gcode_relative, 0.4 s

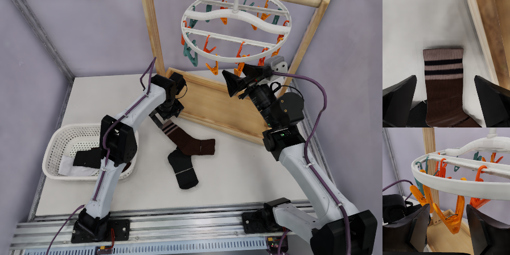R 356 -169 413, 81 47 34, 50 -86 -1, 54. L 428 63 60, 25 22 -94, 65 -76 -1, 85. Camera -126 -29 888, 52 -1 -85, -5 -100 -2

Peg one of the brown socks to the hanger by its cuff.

T1 G91 G1 X-0.3 Y-0.8 Z0.9 A0.0 B-0.3 C-0.1 S54.1
T2 G91 G1 X-2.3 Y-0.5 Z-9.2 A0.0 B-0.4 C0.4 S85.4
